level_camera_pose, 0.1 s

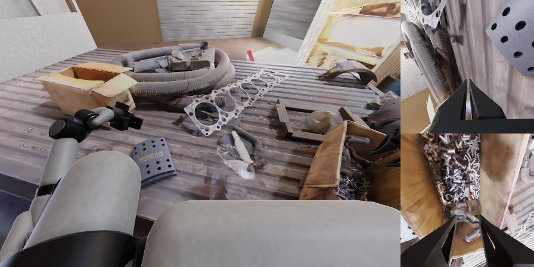R 554 346 234, -14 98 15, -67 -20 71, 44. L -283 391 468, 32 71 63, -32 71 -63, 5. Base. Camera 536, 0 72 70, 100 0 0
R638587309486598515433480571044 L429598367532571563468571437005 B500500500

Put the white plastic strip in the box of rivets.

R635581310487598514431481569045
